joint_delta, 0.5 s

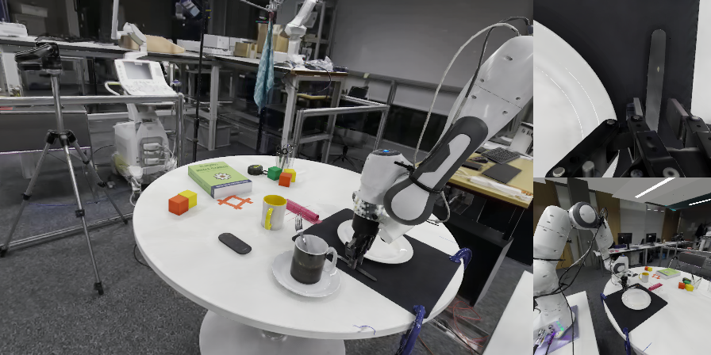R joints 11 29 2 -132 -3 161 16, 502 119 18, 0 -1 -100, 0 100 -1, 28. Camera 172 851 560, 66 -65 -38, -66 -74 11

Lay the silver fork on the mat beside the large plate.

R485394518483511407491501
